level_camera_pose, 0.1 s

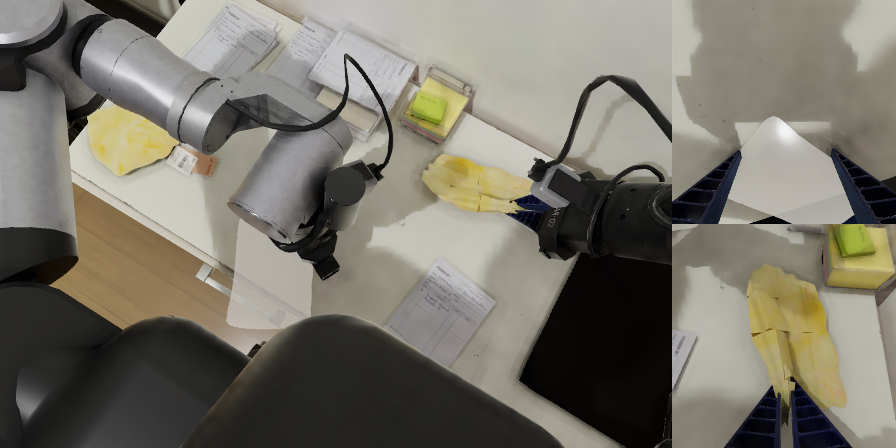R 258 667 184, -56 77 31, 45 -4 89, 11. L -50 685 143, 0 100 0, 54 0 -84, 91. Camera 699, 0 97 23, 100 0 0
R565667296444577531545496589011 L488671286500600500554500416091

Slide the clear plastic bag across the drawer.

R565666296444577532545496589000 L488671286500600500554500416092
